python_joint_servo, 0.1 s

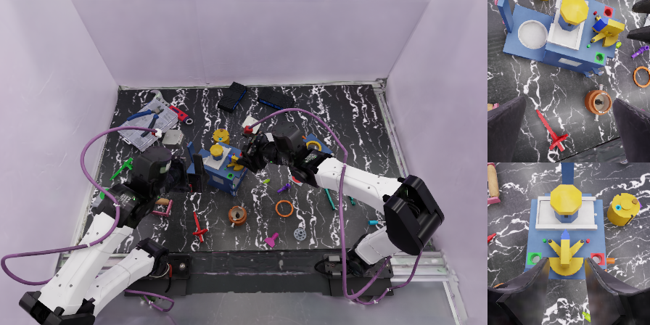R joints 44 86 56 6 -18 -7, 291 42 191, 42 82 -39, 89 -45 0, 36. L joints -30 43 52 -44 -5 -21, 207 182 231, 74 -34 -58, -24 -94 25, 86. Camera -178 29 962, 50 1 -87, -1 -100 -1
right.servo_j([0.762, 1.505, 0.985, 0.109, -0.310, -0.128])
right.gripper.move(0.036)
left.servo_j([-0.528, 0.750, 0.899, -0.769, -0.080, -0.369])
left.gripper.move(0.086)

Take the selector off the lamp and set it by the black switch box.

right.servo_j([0.763, 1.506, 0.982, 0.113, -0.308, -0.128])
